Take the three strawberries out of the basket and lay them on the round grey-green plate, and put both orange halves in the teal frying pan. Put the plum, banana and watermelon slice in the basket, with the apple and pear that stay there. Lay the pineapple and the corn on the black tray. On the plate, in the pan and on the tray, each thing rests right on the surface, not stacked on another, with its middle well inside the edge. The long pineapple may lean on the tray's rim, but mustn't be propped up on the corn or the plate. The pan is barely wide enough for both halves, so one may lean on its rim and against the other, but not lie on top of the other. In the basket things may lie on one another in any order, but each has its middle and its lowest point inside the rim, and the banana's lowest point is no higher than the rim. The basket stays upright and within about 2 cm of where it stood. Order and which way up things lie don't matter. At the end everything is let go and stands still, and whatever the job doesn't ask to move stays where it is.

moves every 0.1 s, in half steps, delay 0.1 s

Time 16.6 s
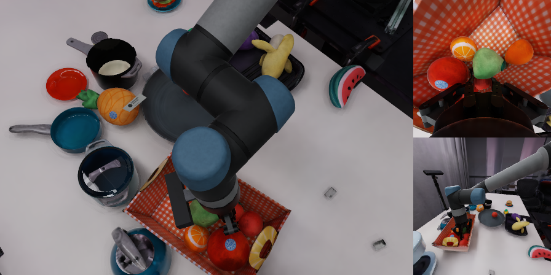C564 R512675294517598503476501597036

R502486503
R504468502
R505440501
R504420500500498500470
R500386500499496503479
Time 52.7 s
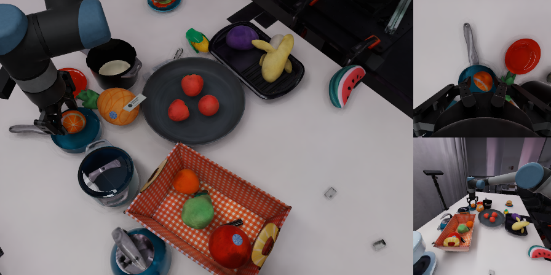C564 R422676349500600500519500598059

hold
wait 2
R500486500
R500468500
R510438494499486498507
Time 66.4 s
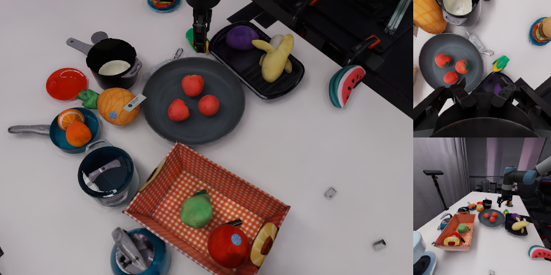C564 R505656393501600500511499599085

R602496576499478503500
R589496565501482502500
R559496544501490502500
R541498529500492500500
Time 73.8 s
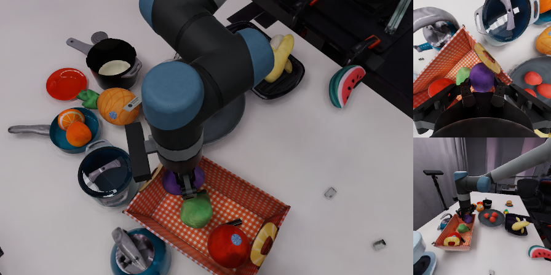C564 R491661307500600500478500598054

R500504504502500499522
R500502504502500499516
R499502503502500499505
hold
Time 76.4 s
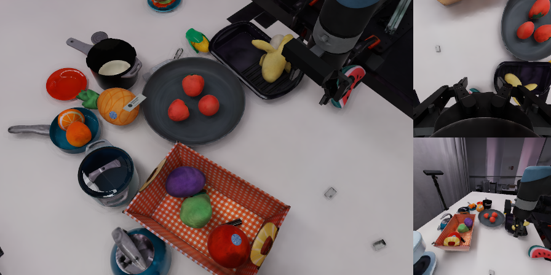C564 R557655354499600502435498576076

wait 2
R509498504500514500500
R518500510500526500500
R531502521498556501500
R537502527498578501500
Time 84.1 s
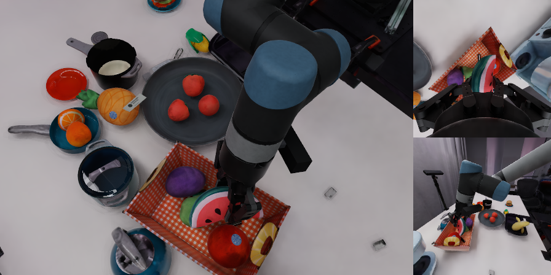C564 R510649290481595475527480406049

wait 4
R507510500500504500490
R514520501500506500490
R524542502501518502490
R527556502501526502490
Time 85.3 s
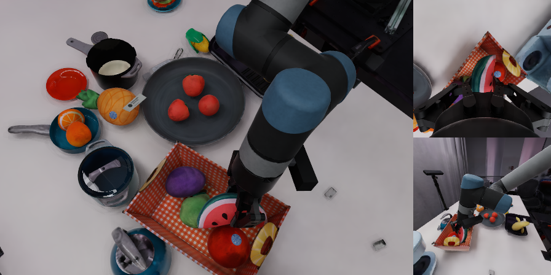C564 R514660290478595478513481403048

R501530502
R501528502
R501516502500502500517
R502508503500502500517
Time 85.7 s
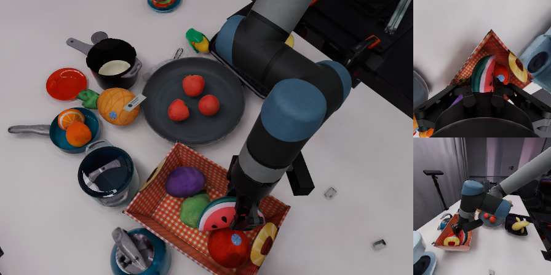C564 R514665290477595478513481403048

R504502502500500500517
R503502501500500500513
hold
hold
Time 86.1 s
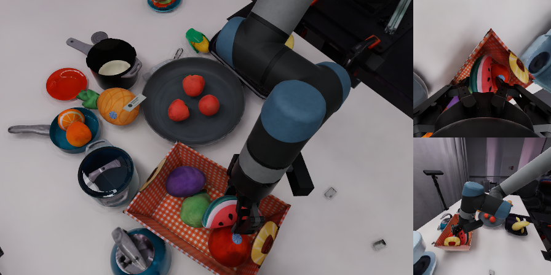C564 R514665290477595478513481403065

hold
hold
hold
hold
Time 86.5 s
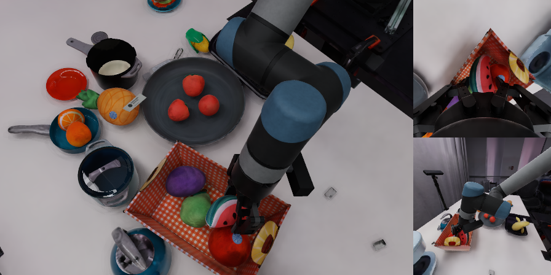C564 R514665290477595478513481403066

hold
hold
hold
R500482500500500500513
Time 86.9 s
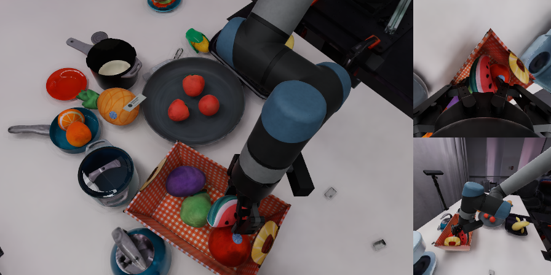C564 R514665290477595478513481403066

R500466500500500500513
R501426506498514497513
R501400509497530495500
R507396535497554490500
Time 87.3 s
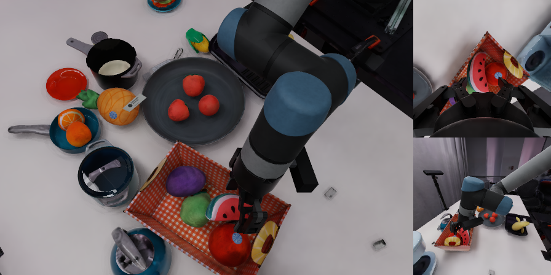C564 R515658291478595479508480402079

R514414557497568490500
R527452598494582487488
R534480622494588487488
R539506638493592485488
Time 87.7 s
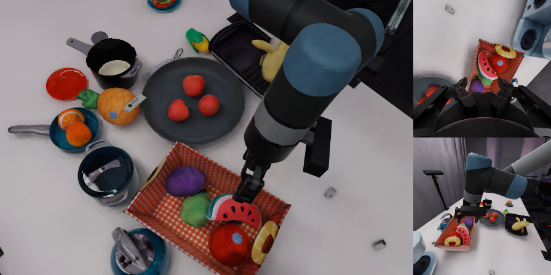C564 R519646303477596487465479409073

R538510636493592485500
R537514634493592485500
R537514634495592484500
R538516636495592484500
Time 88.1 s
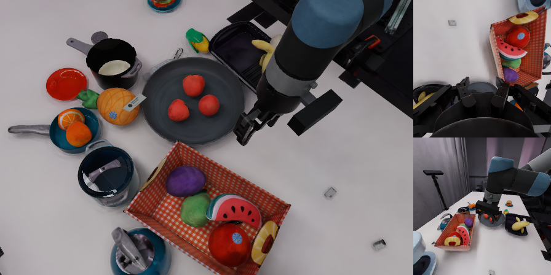C564 R527648328482598496419482444067

R538516636495592484500
R542518638493592485500
R543518640493590485500
R544518642494582487500
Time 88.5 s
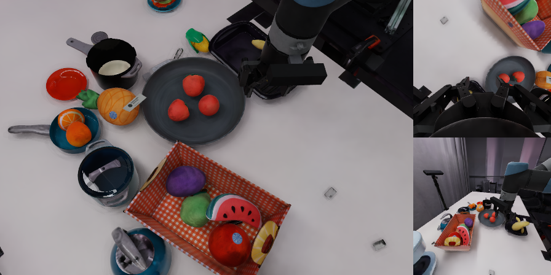C564 R534652353491600501400491498067

R540516639497574488500
R536514621497558490500
R531512605498546492500
R519508570497528495500
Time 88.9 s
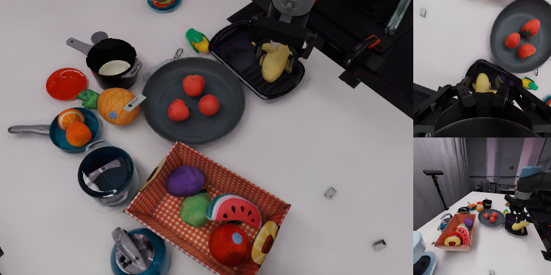C564 R542655377499600501409498541067

R513506548498518497500
R503502520497506499500
R501500509
R497498499
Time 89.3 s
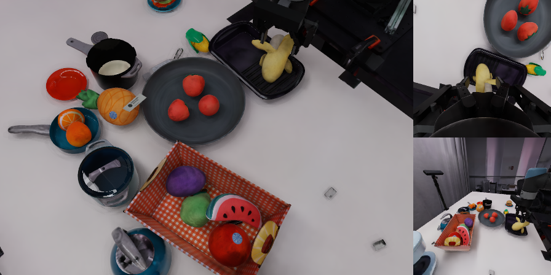C564 R545657385501600500413500550067

hold
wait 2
R498516501
R497534499
R500566500501498502500
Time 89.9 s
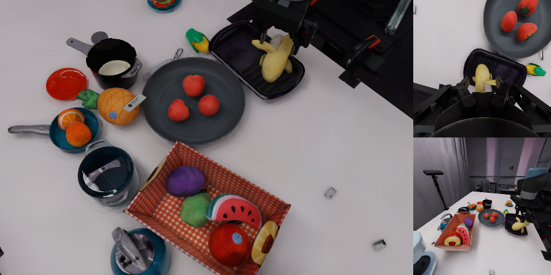C564 R544658385500600500413500550067

R500584500
R503582501
R502566499
R503546501
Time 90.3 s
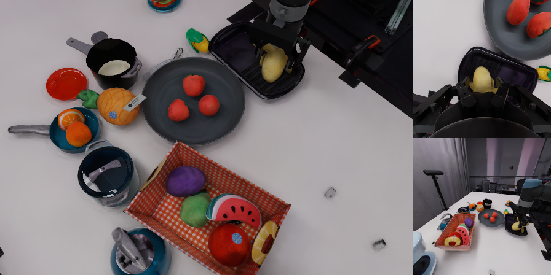C564 R544671385499600500413499549067

R503540501
R503524501
R503516501
R503504501501500497460
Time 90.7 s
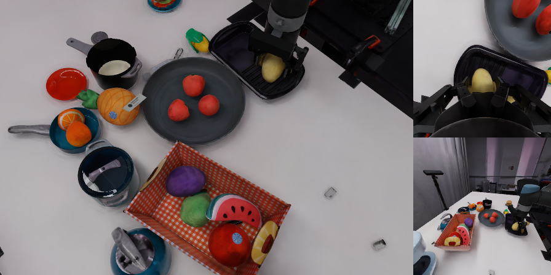C564 R544677384499600500413499549067

R503500501501500497460
R500498500502500499460
R500498500500500500460
R497500499500500500460
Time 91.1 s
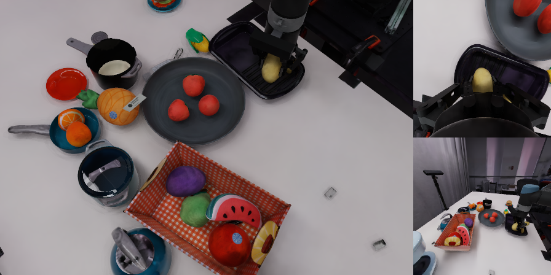C564 R544677385500600500413500549042

R499500498500498500460
R500500500500498500460
hold
hold
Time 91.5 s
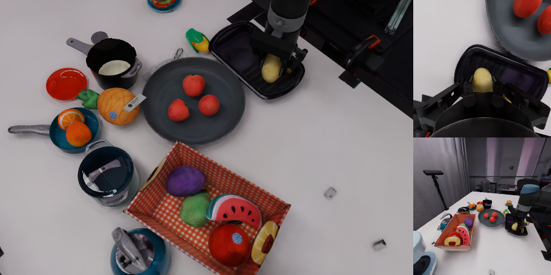C564 R544677385500600500413500549042

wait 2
R500484500
R500468500
R494436490499504503490
R489416481498508504490
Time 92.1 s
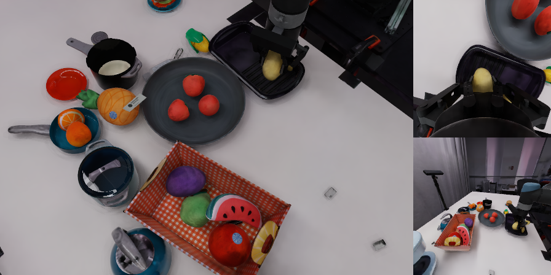C564 R545673385500600500413500549042

R467410445494514506490
R449418416493516507490
R432438385493518507490
R430450377494516506490
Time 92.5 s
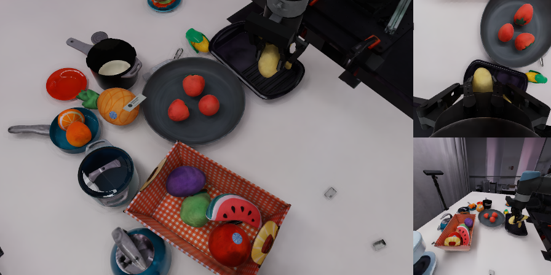C564 R538658374497600497417499556042

R427468369493516504490
R427472369494516506490
R427478369493518507490
R427478369493520507490
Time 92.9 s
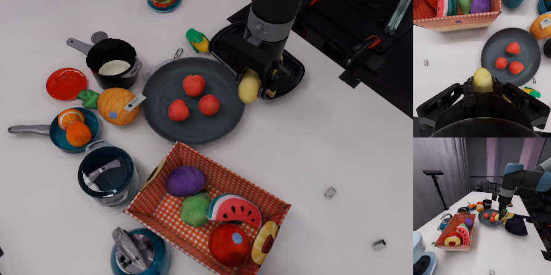C564 R525652351492599494423498564042

R427480369491520505490
R426480367491520505490
R427480369493518507490
R425480370494516506490
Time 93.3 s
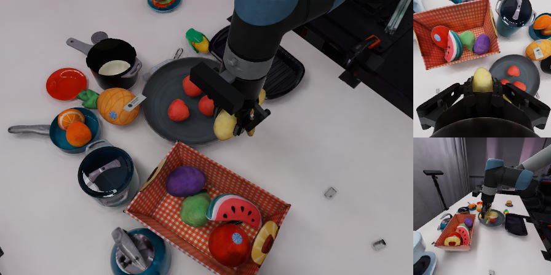C564 R511647327487599490432499573042

R425482370496514505490
R425486370495514503490
R436494384496512505490
R444502401496512505490
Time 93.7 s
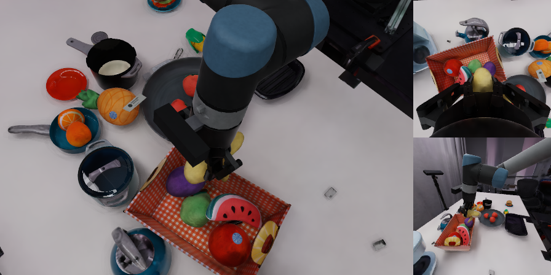C564 R498644303483598488439499579042

R465512435498510504490
R478518460497510502490
R493516485
R496508493
